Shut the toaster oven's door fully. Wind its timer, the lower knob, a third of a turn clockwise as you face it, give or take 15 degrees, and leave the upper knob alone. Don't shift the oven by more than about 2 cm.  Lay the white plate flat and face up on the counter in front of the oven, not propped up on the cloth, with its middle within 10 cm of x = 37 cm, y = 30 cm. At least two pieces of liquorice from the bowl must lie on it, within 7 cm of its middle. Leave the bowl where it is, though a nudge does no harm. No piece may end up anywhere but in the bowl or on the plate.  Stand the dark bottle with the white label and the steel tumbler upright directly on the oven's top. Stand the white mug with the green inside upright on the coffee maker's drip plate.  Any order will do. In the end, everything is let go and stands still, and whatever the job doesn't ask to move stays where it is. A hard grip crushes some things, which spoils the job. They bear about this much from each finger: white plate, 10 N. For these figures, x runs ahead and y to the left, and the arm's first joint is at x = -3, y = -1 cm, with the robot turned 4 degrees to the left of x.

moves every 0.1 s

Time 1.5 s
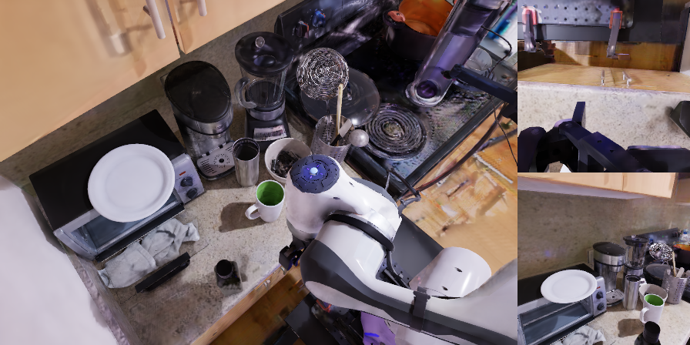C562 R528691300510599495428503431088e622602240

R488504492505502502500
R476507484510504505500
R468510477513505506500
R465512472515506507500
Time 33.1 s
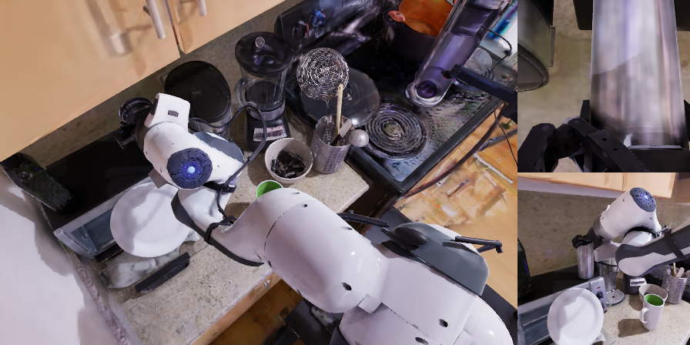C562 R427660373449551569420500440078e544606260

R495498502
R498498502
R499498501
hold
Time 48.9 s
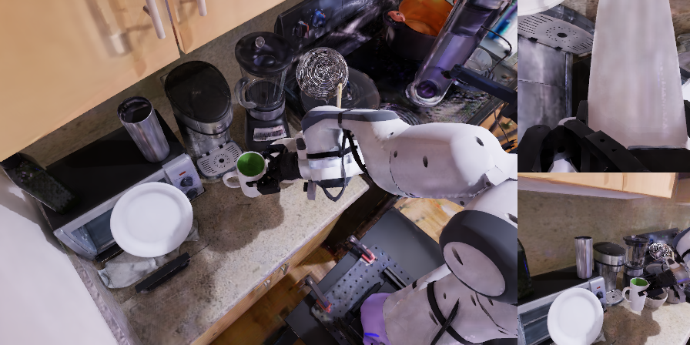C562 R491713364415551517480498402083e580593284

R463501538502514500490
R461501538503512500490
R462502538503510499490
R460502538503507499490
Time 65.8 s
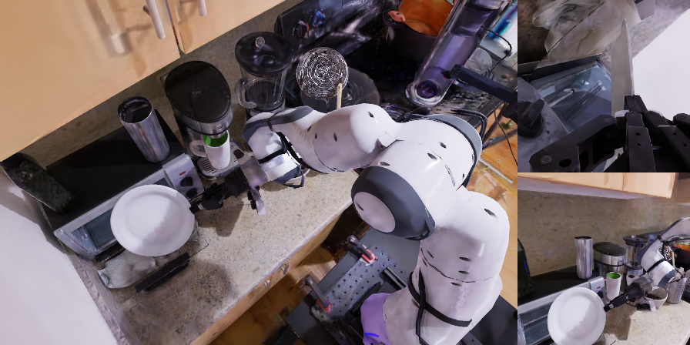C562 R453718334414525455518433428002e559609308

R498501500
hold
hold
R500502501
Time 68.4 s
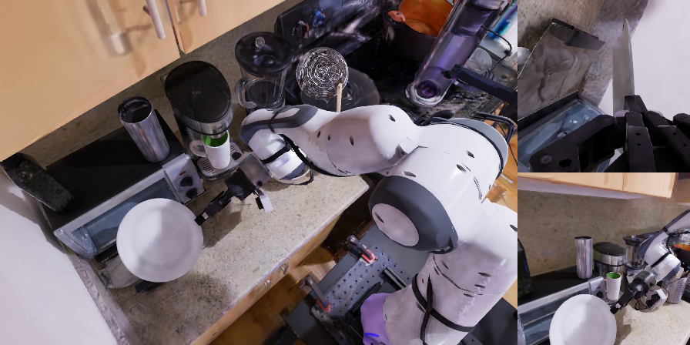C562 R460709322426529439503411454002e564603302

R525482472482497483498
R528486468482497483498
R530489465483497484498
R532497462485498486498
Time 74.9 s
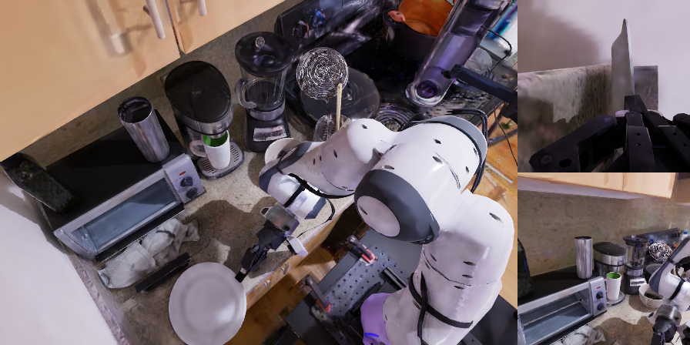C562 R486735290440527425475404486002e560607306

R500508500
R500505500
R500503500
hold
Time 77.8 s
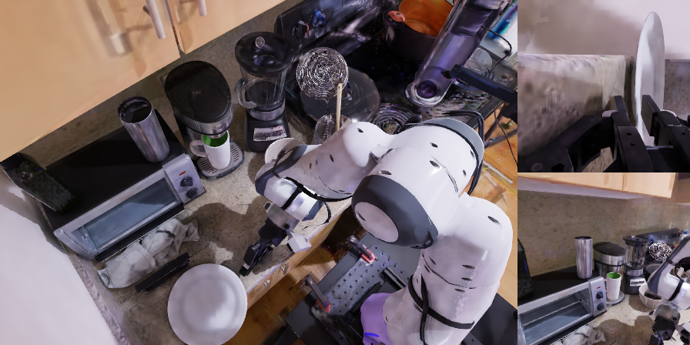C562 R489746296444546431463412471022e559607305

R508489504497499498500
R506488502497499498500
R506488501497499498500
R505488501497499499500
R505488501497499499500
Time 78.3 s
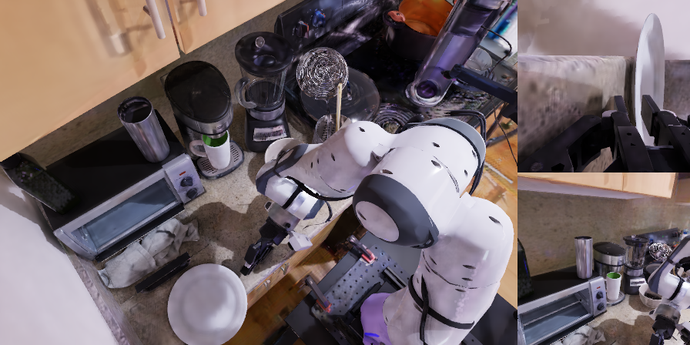C562 R490745297445546431462412472022e559607305

R504490502
R503493502
R502496500
R501499499
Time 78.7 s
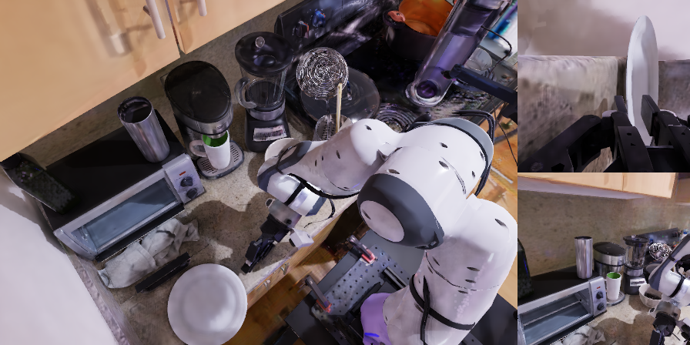C562 R491743298445545430462412473022e560606304

R501501498
R501501498
hold
hold
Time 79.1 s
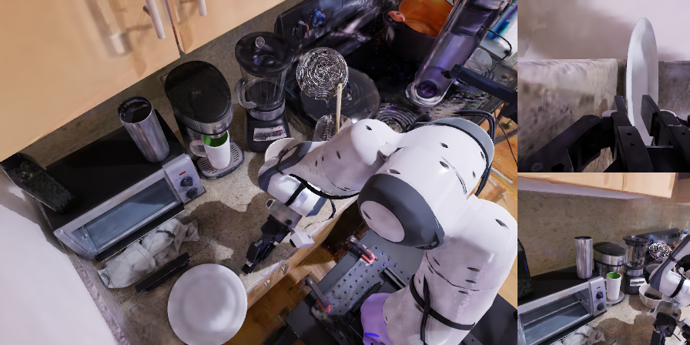C562 R491743297445545430461412474022e561606304

hold
hold
R493501506502508500478
R486501512504516499478
R480501517505523499482
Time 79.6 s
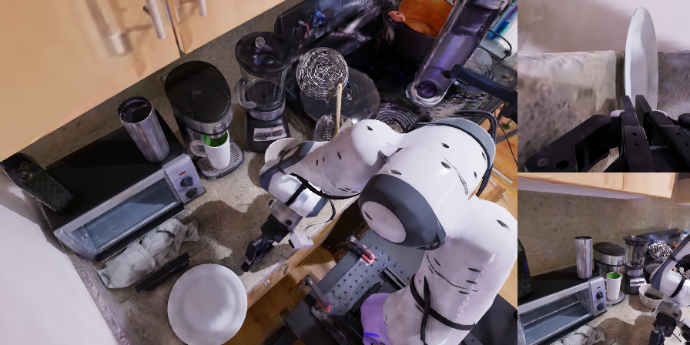C562 R489743299439545434459412477005e561605303

R479502518507525498491
R479502517508526498500
R480502516508526498500
R481502516508526497500
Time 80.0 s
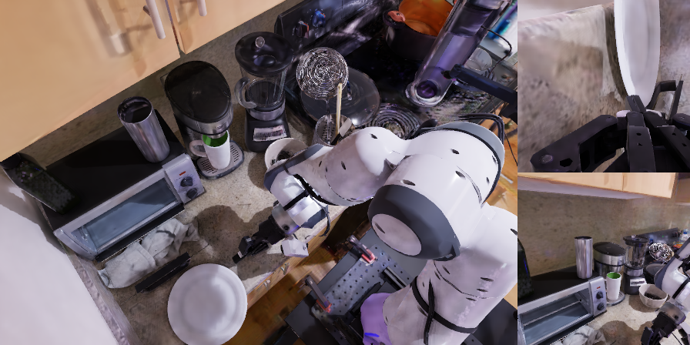C562 R482743305425548455453413486000e562603299

R482503517508526497500
R484503516508524497500
R487504514508521497500
R490504512507517497500
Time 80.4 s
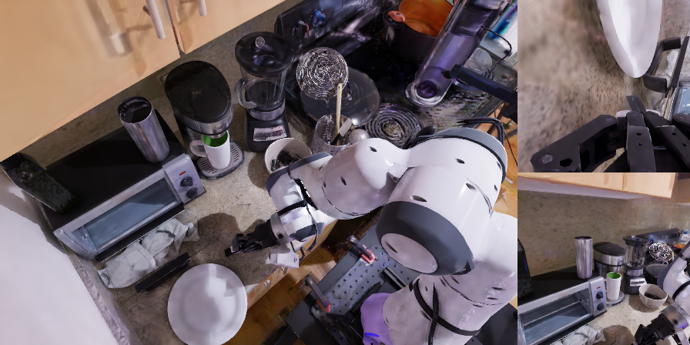C562 R476742310417551477449414493000e562601295

R495504508505512497500
R496504506505510497500
R497505506505509497500
R496505506505509497500
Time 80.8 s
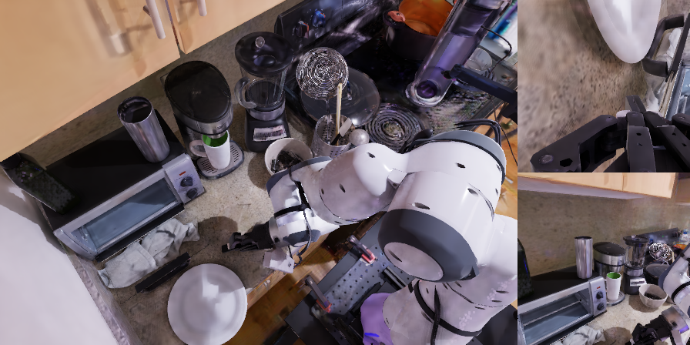C562 R474742313415552488448415497000e561601293

R495505505504509497500
R495505505504510497500
R496505504504508497500
R497505502504505496500
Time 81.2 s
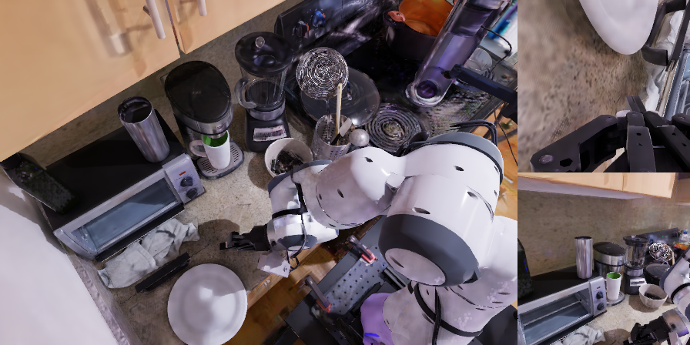C562 R472742314415552496448415500000e561600292

R499505501503503496500
R499505501503501497500
R500505500503501497500
R500505500503501497500
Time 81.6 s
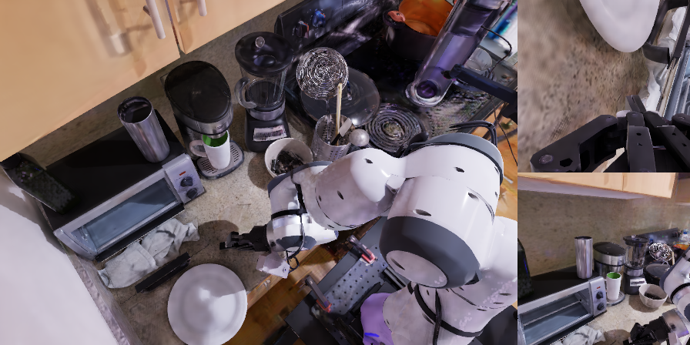C562 R472742315415553498447415500000e561600291

R499505499502501497500
R499503499
R499502500
hold
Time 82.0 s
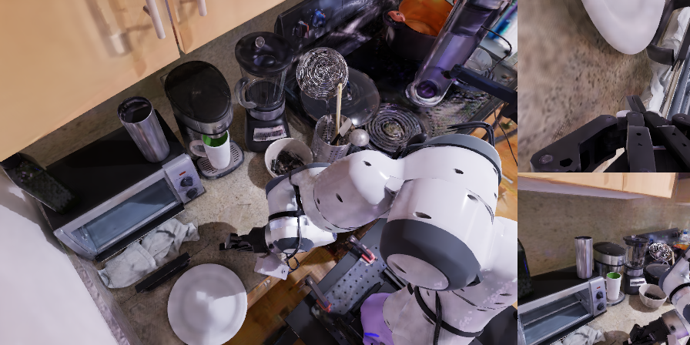C562 R472743314416555499445416499000e560600291

hold
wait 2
R488505500
R476508500500499501500
R466509499
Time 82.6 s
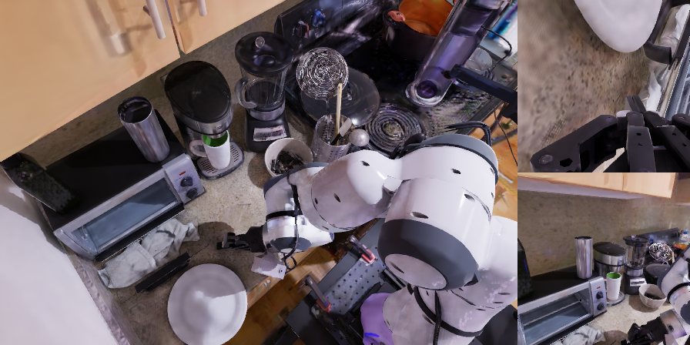C562 R469743315416554500446416499000e559601291

R460511498
R462512498
R465511498
R474509499
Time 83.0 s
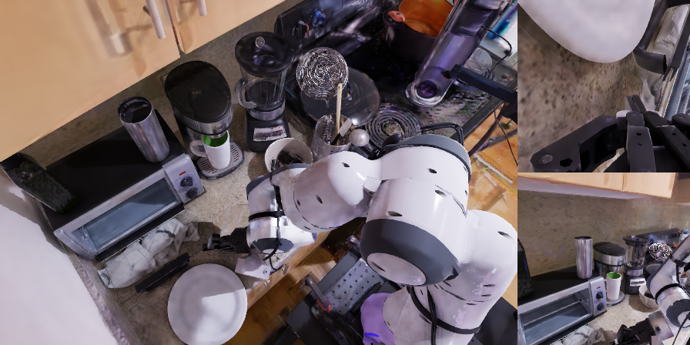C562 R459744314416554499446416498000e554604293

R481508500
R485502501
R484497501
R486486501499501502500
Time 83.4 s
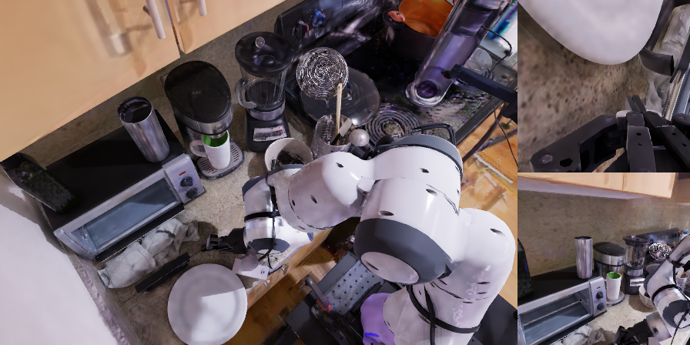C562 R458746314417556499444417499000e553605294

R488475501499502502500
R489461503499503503500
R490449504499504504500
R485436508499506505500
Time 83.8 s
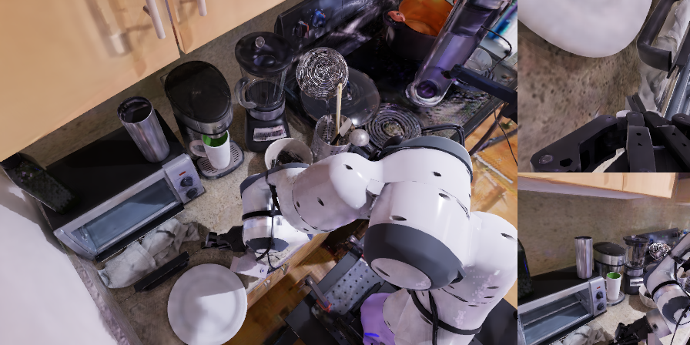C562 R458741316418558501442418499000e556603291

R482428511498507506500
R476426517498507507500
R473428522498507507500
R470437528498507506500
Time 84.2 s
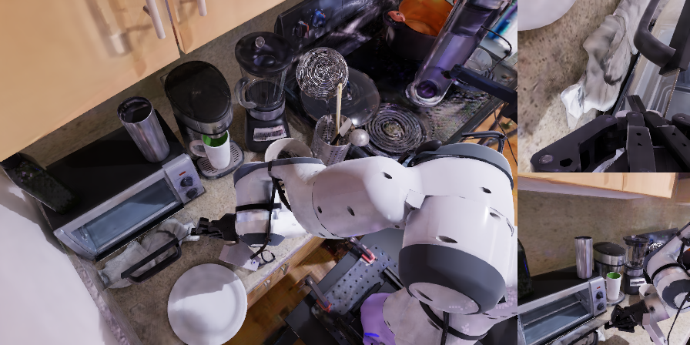C562 R453723321416554508446416503000e563598285

R469446533498506504500
R468459537498506503500
R468469540498505503500
R473479536498504502500
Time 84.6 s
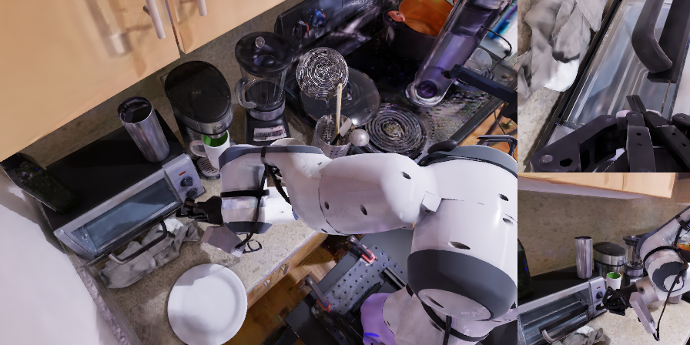C562 R444710330415551513449414506000e564597284

R474490537498504502500
R475498537498504501500
R477502536498504501500
R482504529498503500500
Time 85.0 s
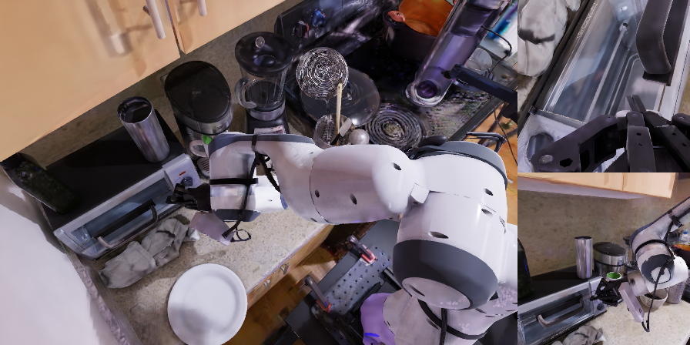C562 R438706338415550516451413507000e561599287

R484506526
R487507523
R488506522
R490507520
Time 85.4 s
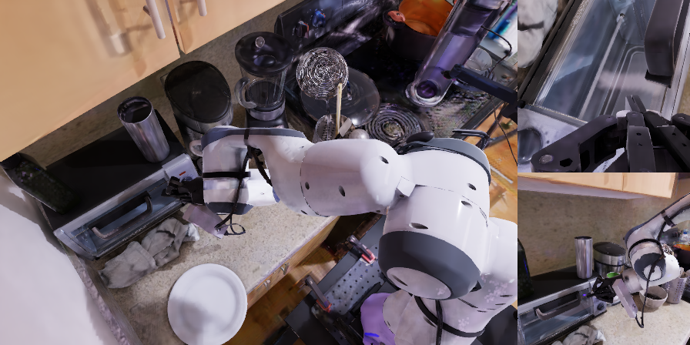C562 R435707343415550517451413508000e558601289

R491507518
R492507516
R493506516
R493506515
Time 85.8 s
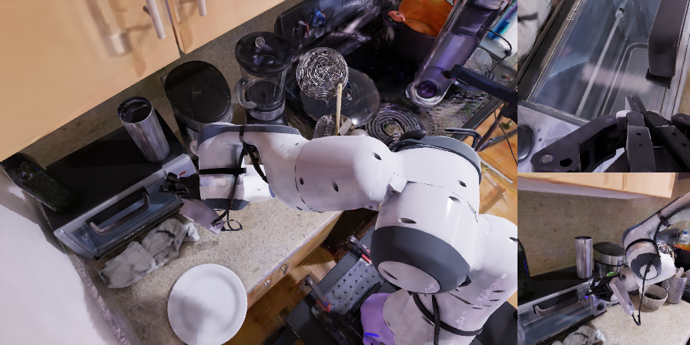C562 R433707345415550517451413508000e556602291

R494506514
R495506512
R495506512
R495506512
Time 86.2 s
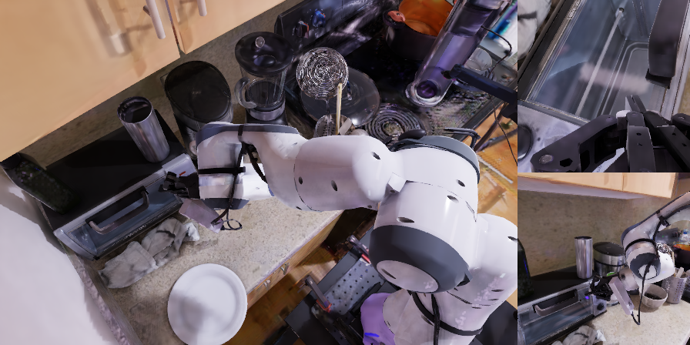C562 R433707345415550517451413508000e556602291

R495506512
R495506512
R495506512
R495506512
R495506512
R510506510498501500530
R525506507498501500530
R526505506499501500527
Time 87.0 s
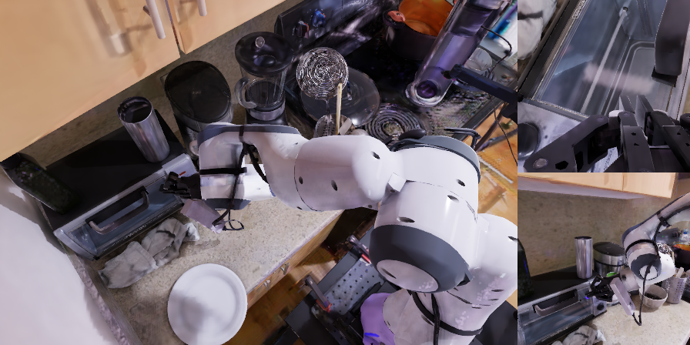C562 R435709346416551517450414509016e557602291

R534500502496499500518
R537495495494497500510
R529495490488495496500
R520496488483494493500
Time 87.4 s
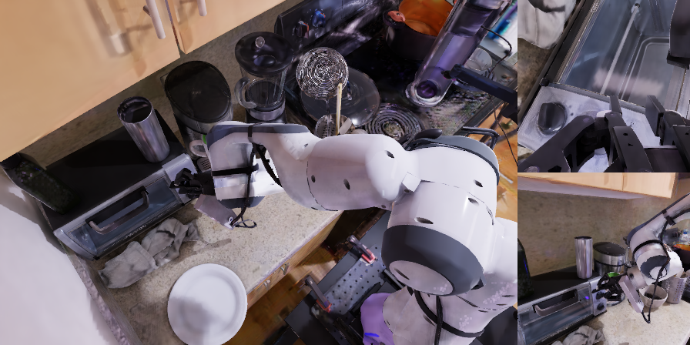C562 R443709347418555513446417512030e560600290

R525502488481496490500
R534510490480499487500
R535513492484501488500
R542515493485502488500
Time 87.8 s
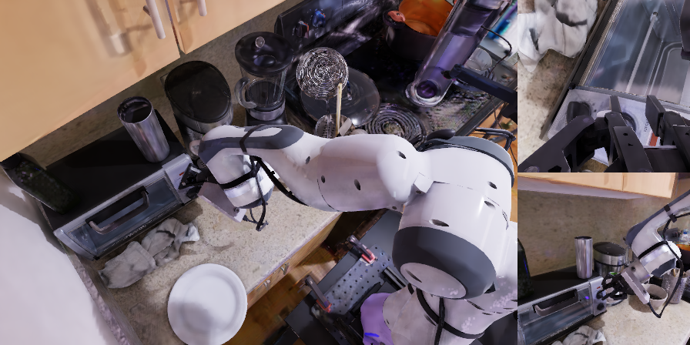C562 R449711347425566503437426524030e563598288

R546516493486503488500
R549517493486503488500
R552516495486504487500
R554515496486505486500
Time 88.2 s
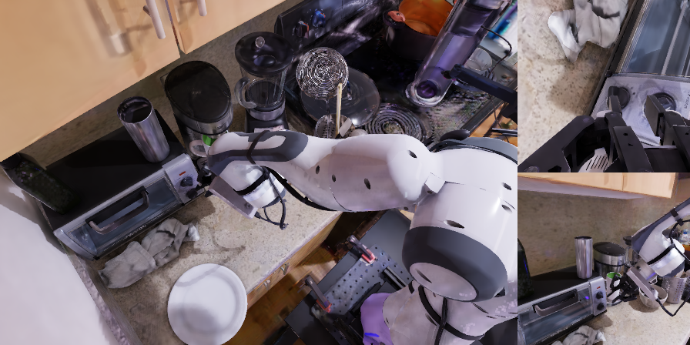C562 R461716348434575500429437533030e567597287

R555514497487505486500
R555513499488506485500
R556512501489506484500
R554511502490506484500
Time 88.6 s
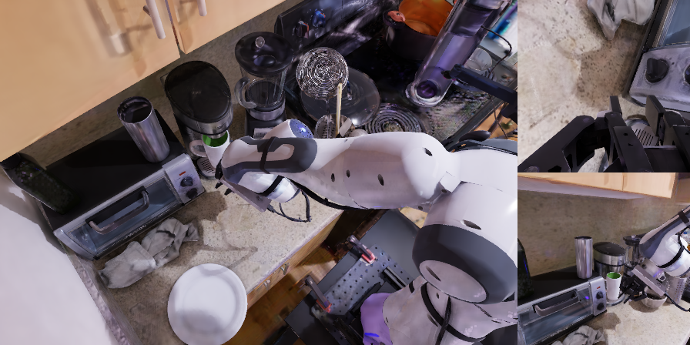C562 R475720352445583498424451542030e570596286

R554510504491507483500
R554509507492508483500
R551508507492508483500
R551507509493509483500
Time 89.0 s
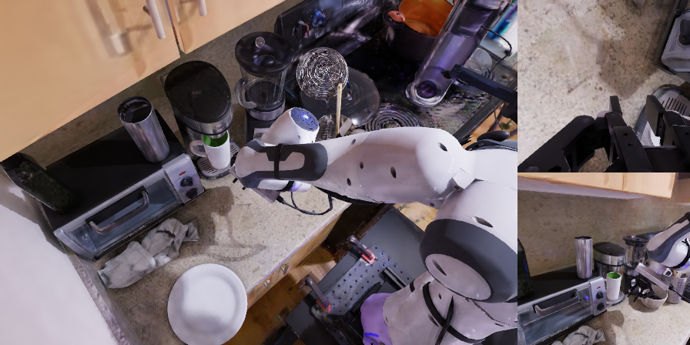C562 R487722357458591499420464549030e573595286

R552507512495509482500
R550506512495509482500
R550506513496509482500
R551505516497509481500
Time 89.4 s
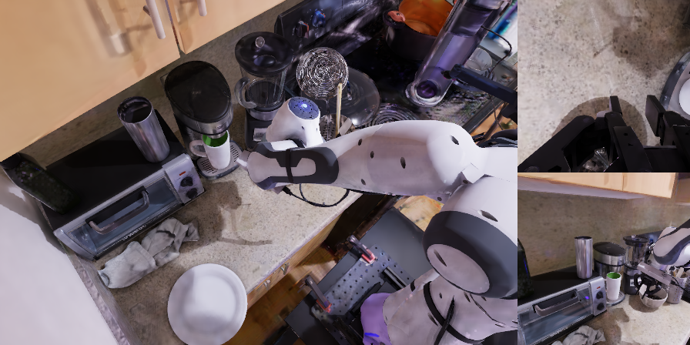C562 R499723364473596501420476555030e575595287

R547503516497509482500
R547503519498510481500
R548503521498510480500
R546504521498510481500
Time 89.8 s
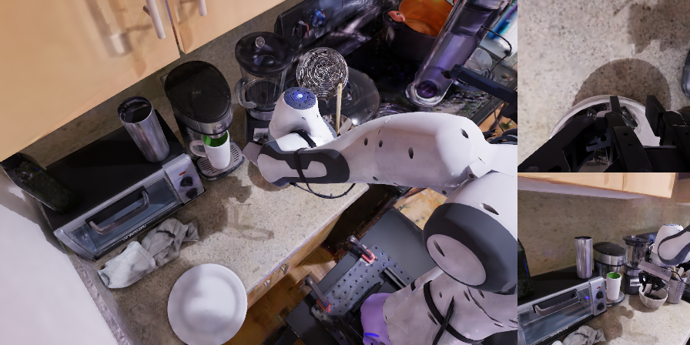C562 R510723371488599504422488561030e576595288

R547506523498510480500
R549510526499510480500
R546512525499510480500
R539522520498508484500
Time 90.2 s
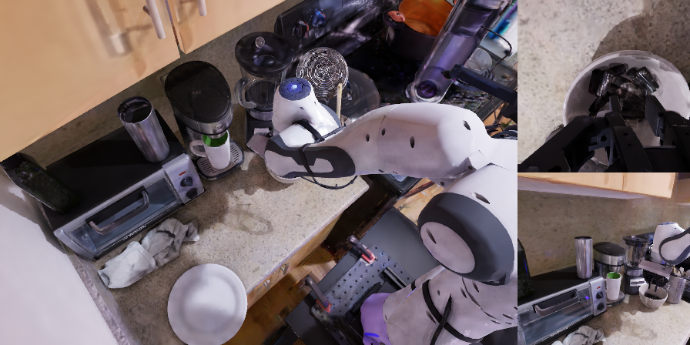C562 R521723378502600506425498566030e576596290

R532529514498507487500
R527533509498506489500
R522528506498504491500
R518525505499503493500
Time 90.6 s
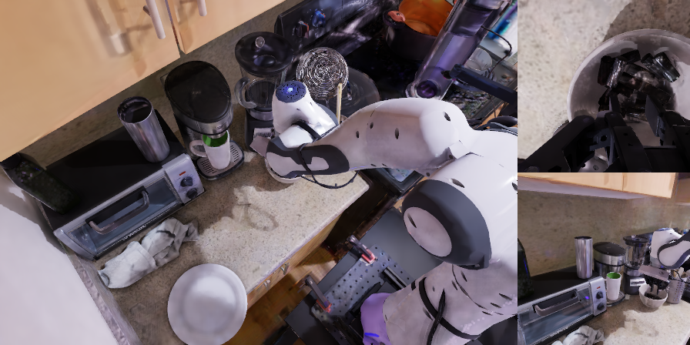C562 R525730380509599505427503569030e573598295

R515521504499503494500
R515520504500503495500
R515519503500503495500
R515518503500502495500
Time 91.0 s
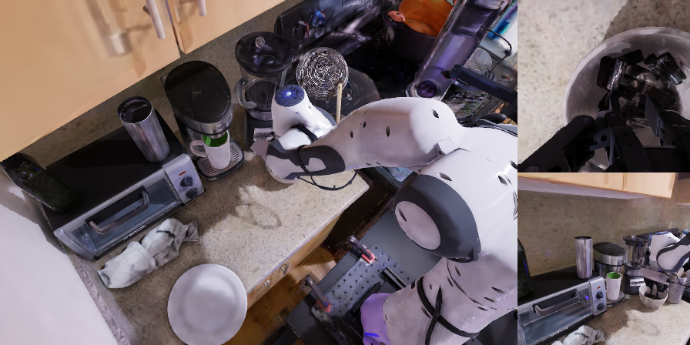C562 R525734381510599505428504569030e571599297

R515517502499502496500
R515517502499502496500
R515517502499502496500
R515514501499502496500
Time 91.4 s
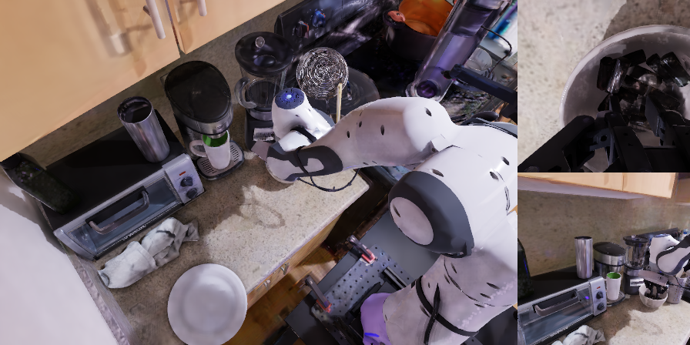C562 R526737381510599505428504569030e570600299

R514511501499502496500
R514509500499502496500
R513507500499502496500
R513507500500502496500
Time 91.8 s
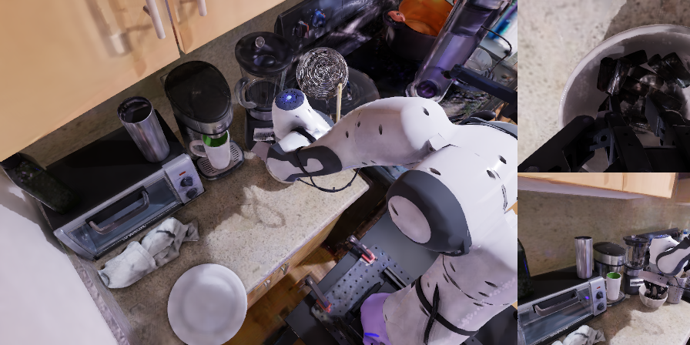C562 R526737381510599504428504569030e570600300

R513507500500502496500
R512506500499502496500
R509505499499501497500
R506502498
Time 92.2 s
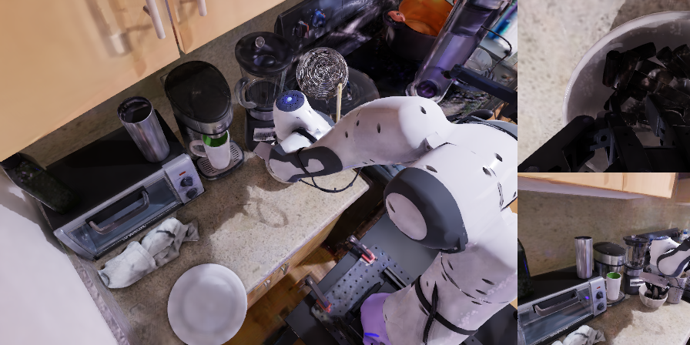C562 R529739381513599504429506570030e570601300

R503500498
R501498498
R500498499
R499498499
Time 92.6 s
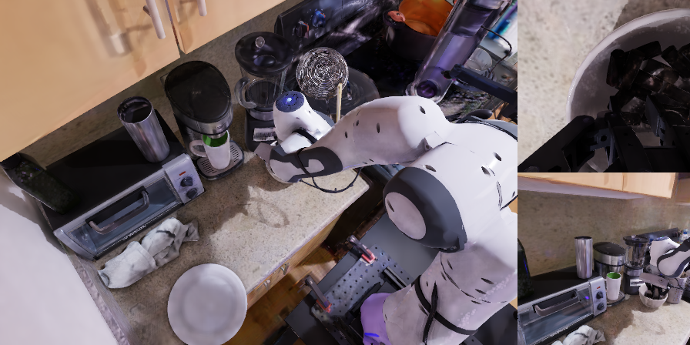C562 R530740381514599504429507570030e570601301

R499497500
R499497500
R499498500
R499498499
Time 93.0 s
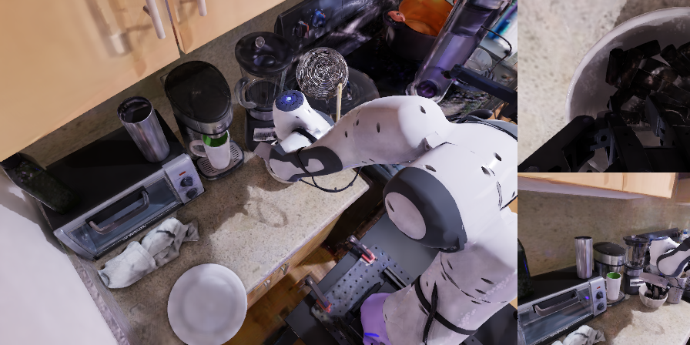C562 R529739381514599504429507570030e570601301

R499499499
R499499498
R499499498
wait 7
R502502498
R503503496
R503506496
R503507498
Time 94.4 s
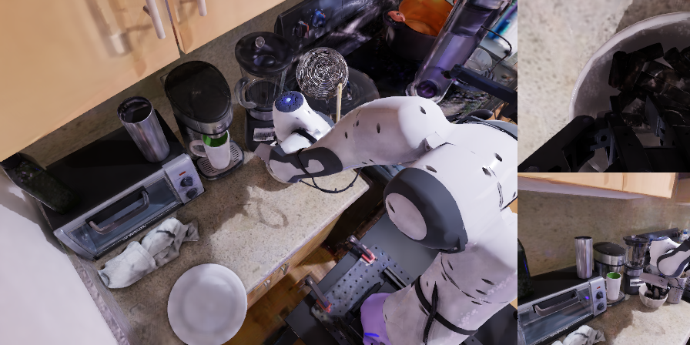C562 R530740380514599503429508570030e570601300

R502508500
R501509501
R501511503
R501513504
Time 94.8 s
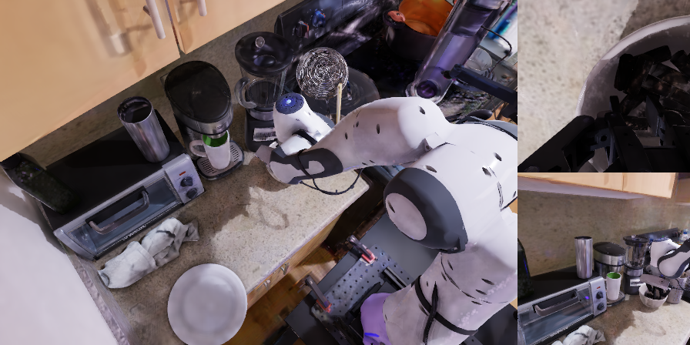C562 R531741379515599502429509570030e570601300

R500514505
R500516506
R500516507
R501517508
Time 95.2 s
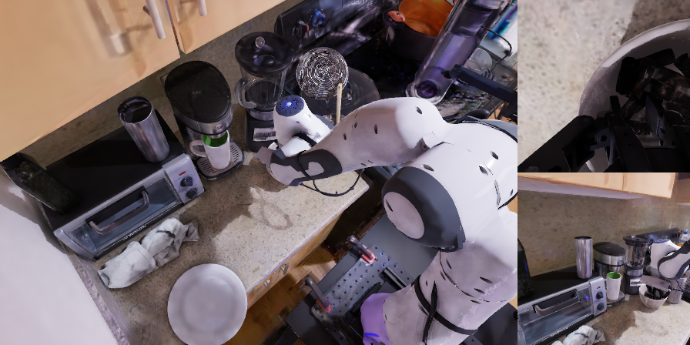C562 R531742379515599502429509570030e569601301

R501515508
R501515507
R501515507
R501515507
R501515507
R501515507
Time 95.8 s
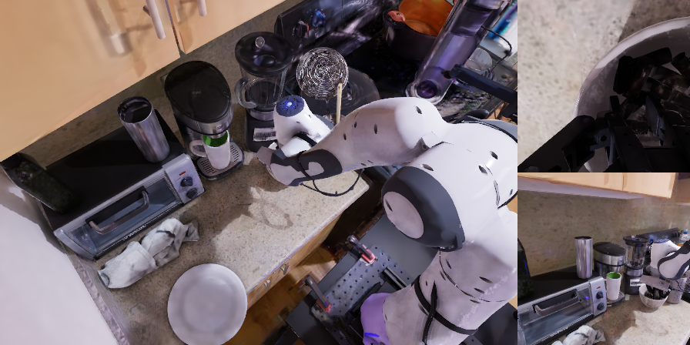C562 R530743379514599503429508570030e569601301

R502514505
R502512504
R502506503
R501503503
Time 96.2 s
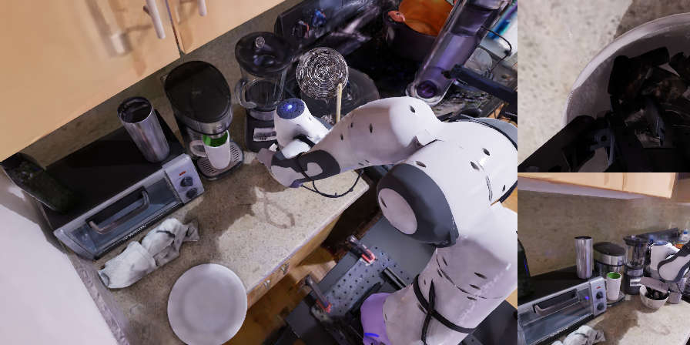C562 R530745380514599503429507570030e568602303

R501503503
R501503503501500500470
R501503503501500500470
R502503502500501500473
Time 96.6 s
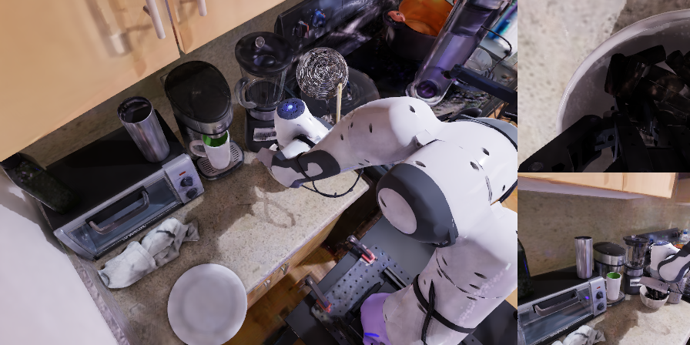C562 R530745380513599504429506570021e568602303

R502504500499501500479
R502504500499500500479
R502504500499500500479
R502504500
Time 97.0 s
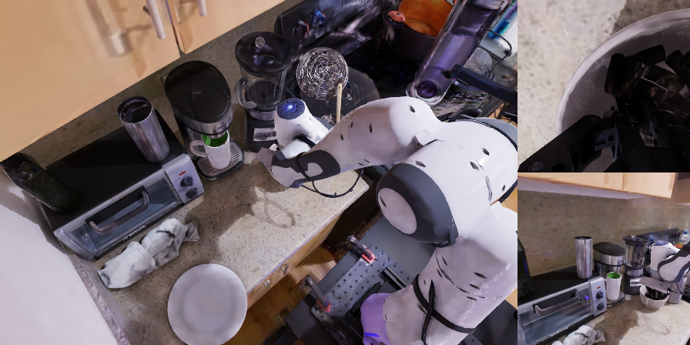C562 R530745380513599504429506570021e568602303

R502504500
R502504500
R502504500
R501495500
R500486499
R500470499
R499453499
R499436499499500500481
R499426498499500500483
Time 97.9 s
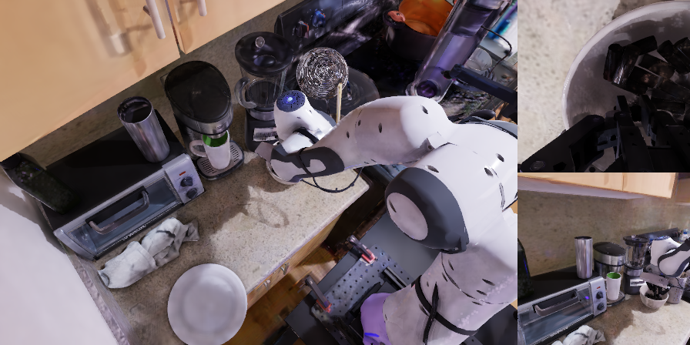C562 R531737382514599504430507571017e571600299

R499440495499499500483
R498458493499499501483
R497477491
R497488491498498501490
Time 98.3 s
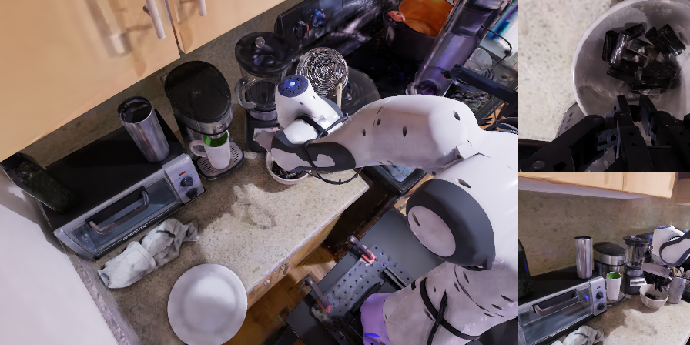C562 R531726383514599506431506572017e575597294

R497491490497498500490
R497491491498498500490
R497490493498498501490
R497491495
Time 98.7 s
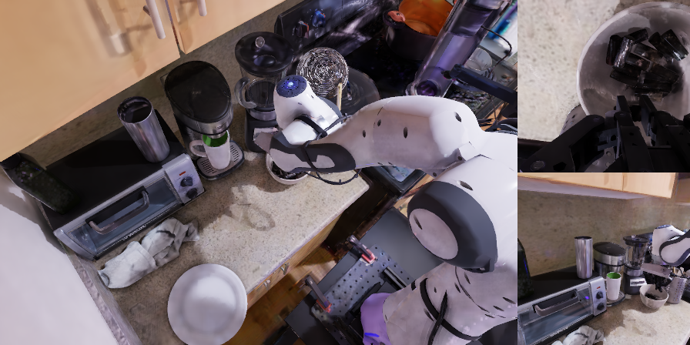C562 R530725381515599504430507571017e575597293

R499493497
R500496498
hold
R500502499
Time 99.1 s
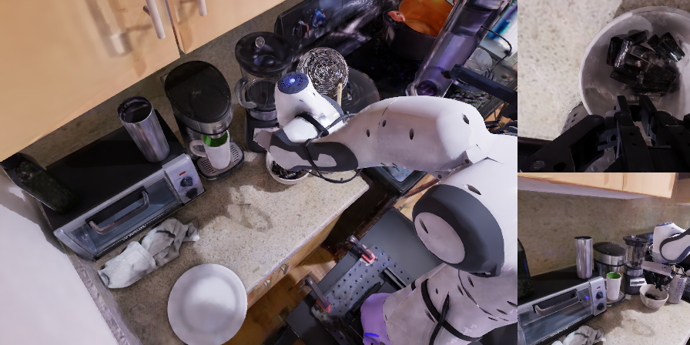C562 R530723380514599504429507570017e576596292

R501503500
R500502500
hold
R500501502
R500501502
R500501502
R500501502
R500501502
R500501502
R500501502
R500501502
R499501502
hold
R499501501
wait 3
R492497488501499498490
